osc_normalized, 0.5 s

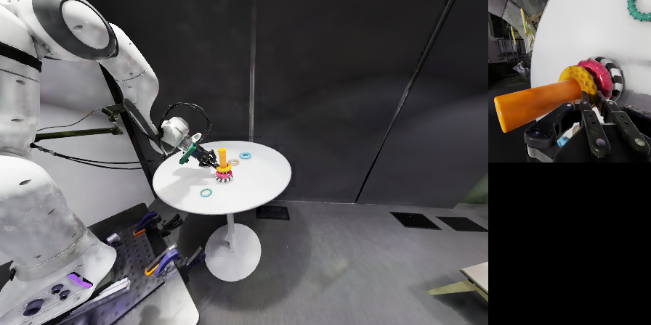R 565 130 82, 49 -56 -67, -42 52 -75, 14. Camera 192 -485 498, 61 63 -49, 72 -70 -1

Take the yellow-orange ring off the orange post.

[-0.007, -0.003, 0.627, 0.000, 0.000, 0.000, 0.99]
